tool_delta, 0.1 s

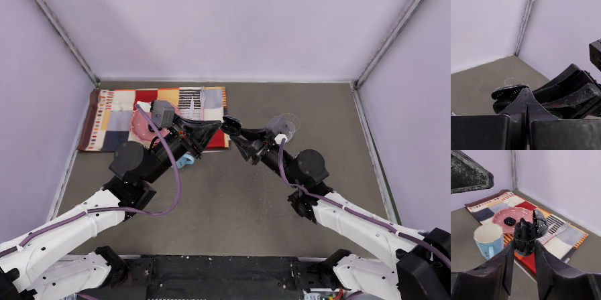R 30 535 315, -75 -15 65, 66 -1 75, 25. L -24 466 303, 73 -21 65, 58 -32 -75, 0. Camera 801, 0 89 45, 100 0 0

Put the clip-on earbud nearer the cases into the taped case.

R500500500500500500485 L486486509511465496500
